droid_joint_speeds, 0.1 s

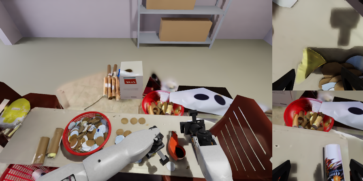R joints 7 -8 1 98 1 -41 1, 587 -271 140, 77 -5 -63, 4 -99 13, 89. L joints 29 21 -67 -87 -54 1 80, 441 -41 67, 1 -4 -100, -55 83 -4, 68. Torso joints -485. Base. Camera 158 60 880, 69 0 -73, 0 -100 1

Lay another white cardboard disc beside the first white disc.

[0.00, 0.00, 0.00, 0.00, 0.00, 0.00, 0.00, 0.01, -0.06, 0.25, 0.43, 0.06, 0.28, 0.37, 0.04, 0.22, 0.000, 0.000, 0.000, 0.00]
